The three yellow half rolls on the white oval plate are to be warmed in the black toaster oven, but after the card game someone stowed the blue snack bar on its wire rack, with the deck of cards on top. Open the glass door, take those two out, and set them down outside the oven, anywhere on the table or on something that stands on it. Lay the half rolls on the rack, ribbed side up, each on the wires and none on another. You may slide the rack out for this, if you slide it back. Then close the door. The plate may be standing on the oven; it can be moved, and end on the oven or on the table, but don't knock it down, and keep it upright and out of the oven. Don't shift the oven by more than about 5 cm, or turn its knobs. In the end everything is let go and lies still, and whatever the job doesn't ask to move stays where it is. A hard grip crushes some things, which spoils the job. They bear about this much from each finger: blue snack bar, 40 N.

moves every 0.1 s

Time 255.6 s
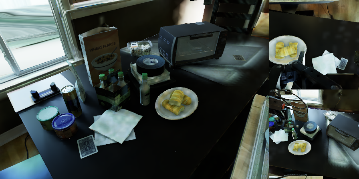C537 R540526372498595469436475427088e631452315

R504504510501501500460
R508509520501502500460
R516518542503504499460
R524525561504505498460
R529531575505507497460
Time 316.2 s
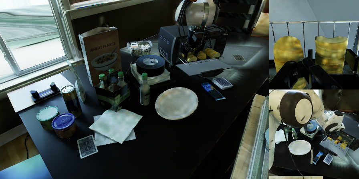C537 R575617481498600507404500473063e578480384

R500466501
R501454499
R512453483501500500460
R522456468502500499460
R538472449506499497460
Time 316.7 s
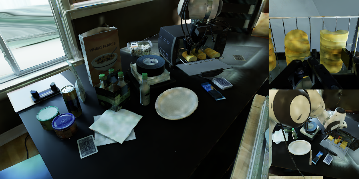C537 R578609482498600509404501474044e580476381

R550486436510499494460
R554504438513498493460
R552517443514498493470
R536524461511498495480
R521527477509498498490
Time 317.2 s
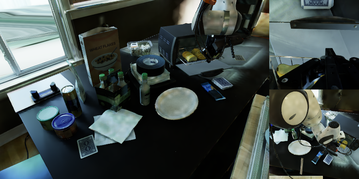C537 R597617466507597522404513474000e584471378

R508521492506498500500
R502517501504499500500
R498507509504499500500
R494498516504499500500
R491492521505499501500
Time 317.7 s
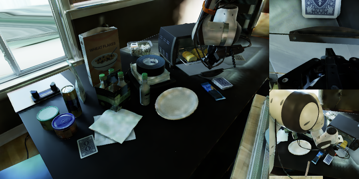C537 R599625466507597525405514473000e586476384

R491490523505499501500
R490489527505499501500
R490490532505499501500
R488491539506499501500
R486491544506499502500
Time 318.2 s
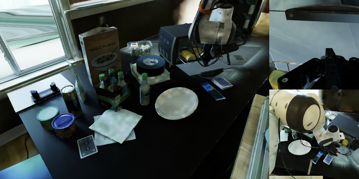C537 R596624476506595529405515473000e586479386

R485491548506500502500
R484491550506500503500
R485491545505500503500
R486492541505500502500
R488492533503501502500
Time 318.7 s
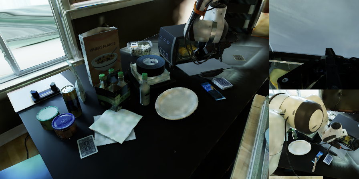C537 R592624491504594535405515472000e585485390

R489492528
R490491524
R493489523
R496489517
R497488512
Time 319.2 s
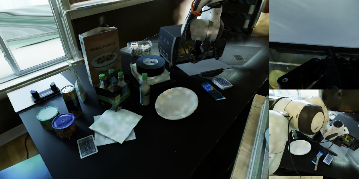C537 R590625498503594535405513473000e584489393

R498488507
R498488504
R498488503
R498488503
R498489502
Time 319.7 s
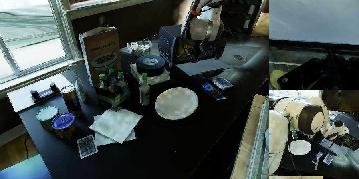C537 R590624499503593536404513474000e583490393

R497490500
R498492499
R498493499
R498493499
R498494499
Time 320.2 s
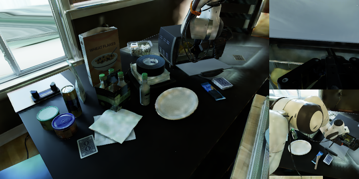C537 R590623499504593535405514474000e583489392

R498495499
R498496499
R499497500
R499498501
hold
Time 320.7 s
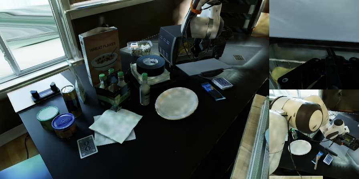C537 R589622499503593535405514474000e583488392

hold
hold
R503500490
R506500478
R505498451499500499500
R504497425497500498500
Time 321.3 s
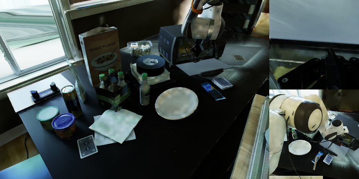C537 R589621494504593537405515474000e583485389

R499495404494500497500
R493492391492500497500
R488490388491502497500
R486490389491503496500
R486495401492503497500
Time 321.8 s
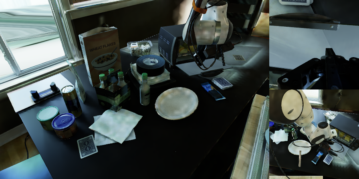C537 R583618461508595530406517472000e577472374

R486501412493503497500
R491513439495503498500
R496522464497503498500
R502534490499503499500
R506543507500503499500
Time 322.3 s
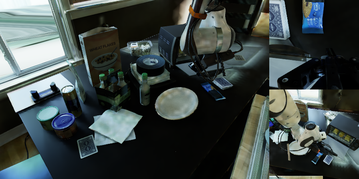C537 R576622441508596525406516471000e572469366

R510545513500504498500
R511545515499503498500
R508534517499503498500
R503524518
R501514520
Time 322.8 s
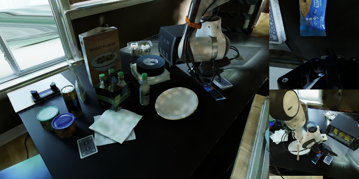C537 R576631445509596525405516472000e571476374

R500508520500501499500
R503498517501501499500
R504489515
R503475519503501499500
R501461524505501500500
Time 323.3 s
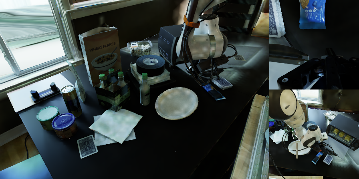C537 R575629447510596525406517471000e570475372

R499448532505501501500
R496438540505501502500
R494435549504501502500
R491436556504501501500
R490445559503501501500
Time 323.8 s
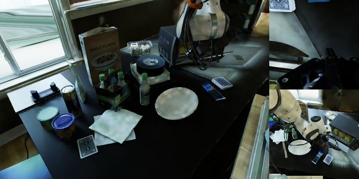C537 R573609458508595529405517472000e570468362

R490455556e499500498
R489467550
R488476546
R489483544
R492489545499501497500
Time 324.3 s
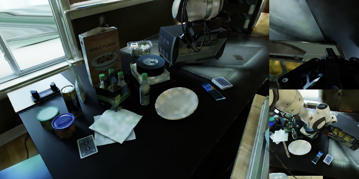C537 R566595474505595530405514472000e571467361

R496496544499501496500
R499502543499501496500
R501507534499501496500
R502510525498501496500
R504511507498501497500
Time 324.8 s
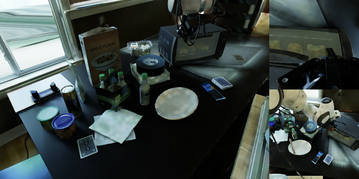C537 R565591484507595531405516473000e569470364

R506509493498501497500
R510500477498501498540
R513490465498501498540
R513480463498501499540
R510473465499500500540
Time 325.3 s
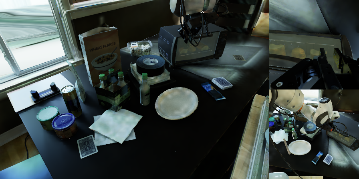C537 R568589478510595531405519473026e570467360

R507476472499500501540
R506481479498500501540
R505490485498500501540
R505496491498501500538
R504500494498501500530
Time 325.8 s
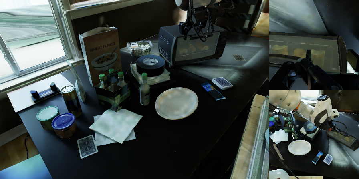C537 R568583473508595531405517473072e575461354

R504501496498501499520
R503500497498500499511
R503500497
R503499498
R502499499
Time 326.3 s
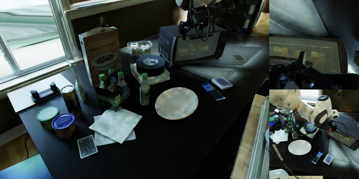C537 R569583472509595529405517473088e575461354

hold
hold
hold
hold
hold
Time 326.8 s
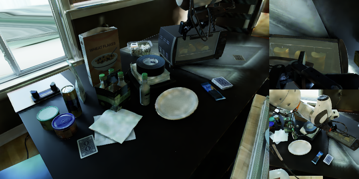C537 R569583472509595529405517473088e575461354

hold
hold
hold
hold
hold
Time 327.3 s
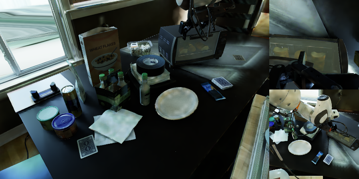C537 R569583472509595529405517473088e575461354

hold
hold
hold
hold
hold
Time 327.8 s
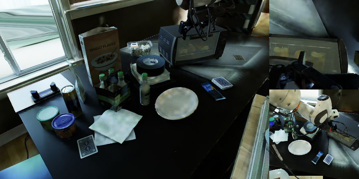C537 R569583472509595529405517473088e575461354

done
